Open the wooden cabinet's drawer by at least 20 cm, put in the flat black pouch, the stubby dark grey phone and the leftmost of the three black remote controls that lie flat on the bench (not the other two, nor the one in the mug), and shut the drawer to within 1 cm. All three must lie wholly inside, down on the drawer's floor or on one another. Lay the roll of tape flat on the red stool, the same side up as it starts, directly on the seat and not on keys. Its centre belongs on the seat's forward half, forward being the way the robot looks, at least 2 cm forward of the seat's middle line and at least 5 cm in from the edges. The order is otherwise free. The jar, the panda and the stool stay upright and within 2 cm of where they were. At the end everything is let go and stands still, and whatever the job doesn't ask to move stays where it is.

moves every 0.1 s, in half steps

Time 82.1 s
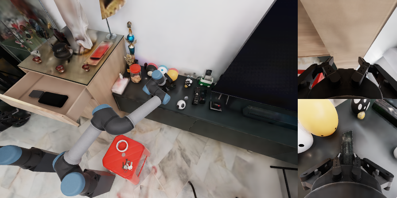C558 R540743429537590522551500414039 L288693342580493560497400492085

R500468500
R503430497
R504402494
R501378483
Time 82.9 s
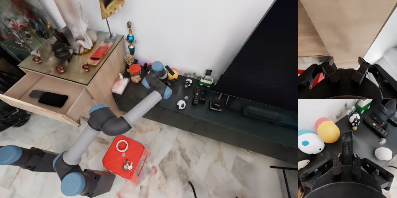C558 R540719425537590522551500414039 L288693342580493560497400492085

R500494500
R500494500
R500494500
hold
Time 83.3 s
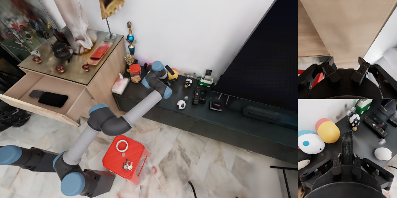C558 R540718425537590522551500414039 L288693342580493560497400492085

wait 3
R494492500500498500490
R473472501500492500490
R440440503501484502490
R404408502499476503490
R369382499499470503490
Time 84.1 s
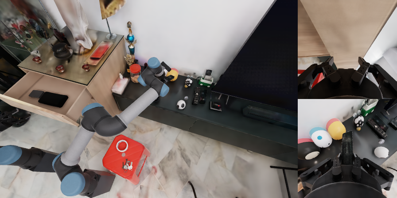C558 R528706425534591526560500420039 L288693342580493560497400492085

R339362490499464503490
R309350476499458504490
R286344457499452504490
R264348436499448504490
